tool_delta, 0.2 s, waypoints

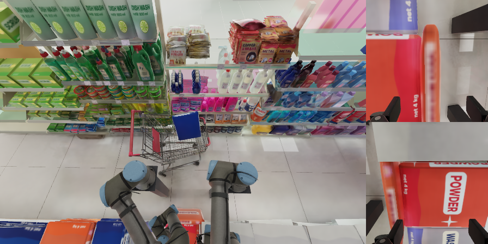R 70 1451 -236, -20 98 0, -1 0 -100, 88. L -141 1544 -124, 7 97 22, 1 -22 98, 87. Camera 740, -2 86 51, 100 3 0

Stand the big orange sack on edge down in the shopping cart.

R510429566501497501500 L500500500500500500500
